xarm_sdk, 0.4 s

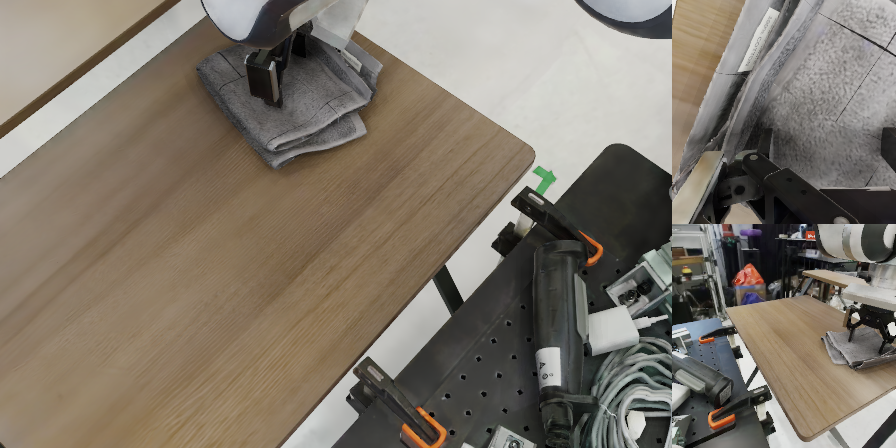R 681 -56 16, -2 0 -100, -43 90 1, 79. Camera 200 336 781, 34 -34 -88, -70 -71 0
arm.set_servo_cartesian([681.0, -56.3, 15.6, 179.6, -1.0, -154.8])
arm.set_gripper_position(746)

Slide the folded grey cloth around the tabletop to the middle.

arm.set_servo_cartesian([578.0, -65.7, 22.3, 180.1, -0.2, -153.8])
arm.set_gripper_position(740)
